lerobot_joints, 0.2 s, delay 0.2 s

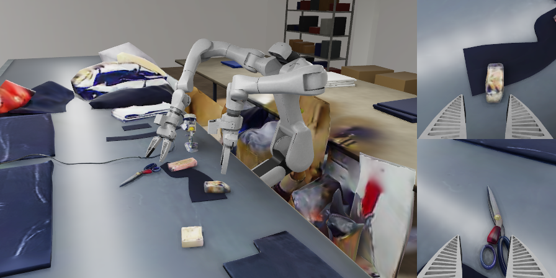R joints 45 -43 -144 -107 115 -9 -15, 624 -91 81, 52 35 -78, 54 -84 -2, 88. L joints -52 75 127 -128 -152 54 59, 387 233 134, 14 -6 -99, -32 -95 2, 81. Camera 945 1637 812, -31 -89 -34, -94 33 0
{"right_j1.pos": 44.6, "right_j2.pos": -43.4, "right_j3.pos": -144.3, "right_j4.pos": -107.4, "right_j5.pos": 115.5, "right_j6.pos": -9.0, "right_j7.pos": -15.1, "right_grip.pos": 74, "left_j1.pos": -51.7, "left_j2.pos": 74.5, "left_j3.pos": 127.1, "left_j4.pos": -127.7, "left_j5.pos": -152.4, "left_j6.pos": 53.8, "left_j7.pos": 58.7, "left_grip.pos": 67}

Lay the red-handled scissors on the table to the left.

{"right_j1.pos": 35.6, "right_j2.pos": -41.9, "right_j3.pos": -142.3, "right_j4.pos": -91.7, "right_j5.pos": 102.9, "right_j6.pos": -3.0, "right_j7.pos": 0.8, "right_grip.pos": 70, "left_j1.pos": -55.5, "left_j2.pos": 73.2, "left_j3.pos": 129.7, "left_j4.pos": -127.4, "left_j5.pos": -151.9, "left_j6.pos": 53.1, "left_j7.pos": 57.4, "left_grip.pos": 68}
